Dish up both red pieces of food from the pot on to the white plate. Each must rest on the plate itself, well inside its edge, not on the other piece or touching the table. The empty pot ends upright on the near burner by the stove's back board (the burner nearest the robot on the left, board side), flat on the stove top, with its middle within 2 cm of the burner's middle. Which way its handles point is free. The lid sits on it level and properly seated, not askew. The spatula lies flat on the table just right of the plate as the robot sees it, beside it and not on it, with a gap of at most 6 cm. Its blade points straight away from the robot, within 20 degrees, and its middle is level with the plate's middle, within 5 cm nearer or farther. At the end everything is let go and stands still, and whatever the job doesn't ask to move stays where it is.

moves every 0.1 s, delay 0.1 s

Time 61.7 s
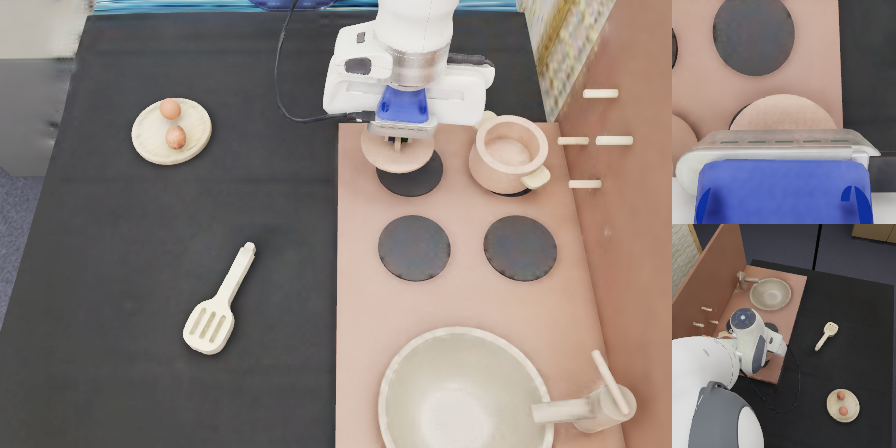C562 R518657366498598482400499504007e505532459

R537494503500473500493
R539498501500473500493
R540498498500473500493
R540498495499473500493
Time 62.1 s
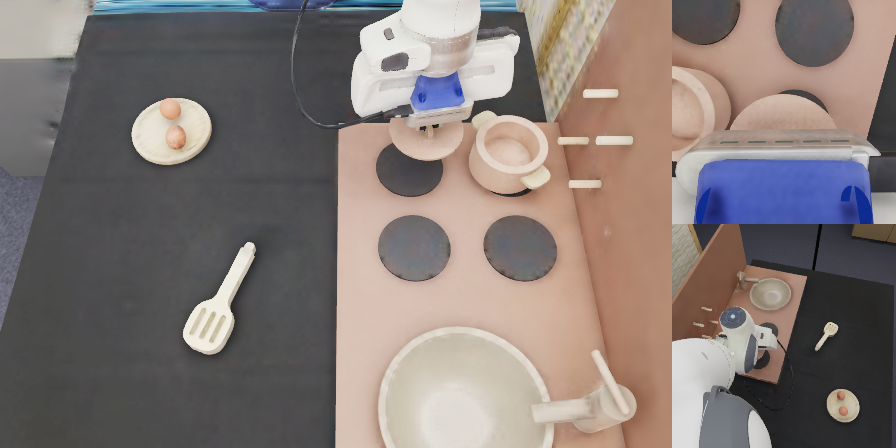C562 R530656370504599484403500476007e503531460

R540498494500474500493
R541499494500474499493
R541500493500474499493
R541502493500474500493
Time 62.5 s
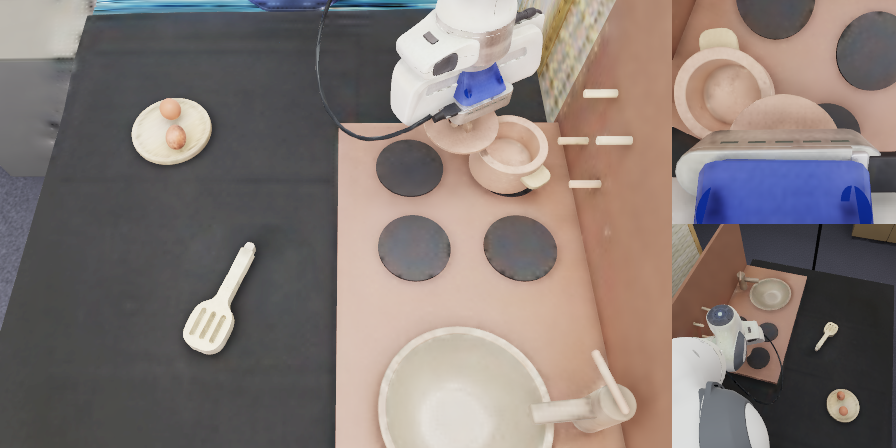C562 R542655371509599485413500450007e504532460

R539505492500476500493
R535508492500479500493
R526509490500486500493
R520513489500490501493
